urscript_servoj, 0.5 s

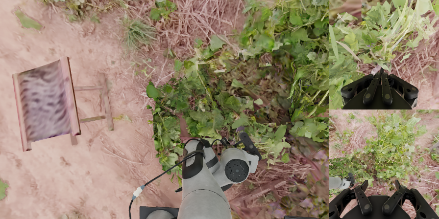R joints -6 -63 -4 -159 -1 123 -10, 348 -357 520, 47 -3 -88, 1 -100 4, 90. L joints -27 32 -7 -143 28 178 -2, 332 -2 46, 1 -9 -100, -86 -51 3, 1. Camera 506 139 1033, 0 16 -99, 0 -99 -16
servoj([-0.1062, -1.1063, -0.0752, -2.7792, -0.0215, 2.1533, -0.1756]) # right
rq_move(0) # right
servoj([-0.4756, 0.5644, -0.1276, -2.5019, 0.4907, 3.1125, -0.0421]) # left
rq_move(254) # left

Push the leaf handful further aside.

servoj([-0.2402, 0.7077, -0.3657, -2.4118, 0.4992, 3.2443, 0.0045]) # left
